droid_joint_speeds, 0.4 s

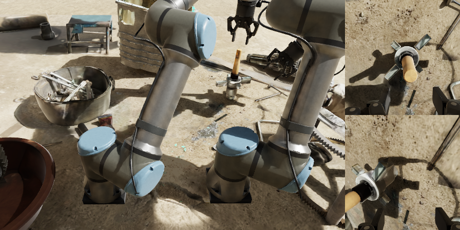R joints -119 -116 -85 -87 123 -1, 511 -482 170, 4 58 -81, -55 -67 -51, 68. L joints -124 -133 -34 -105 91 -4, 557 -326 310, -1 0 -100, -50 -86 1, 58. Camera -561 1 764, 79 -2 -62, -1 -100 1

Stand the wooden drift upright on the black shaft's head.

[0.00, 0.00, 0.00, 0.00, 0.00, 0.00, 0.23, 0.01, 0.14, -0.07, -0.07, 0.00, 0.01, 0.34]
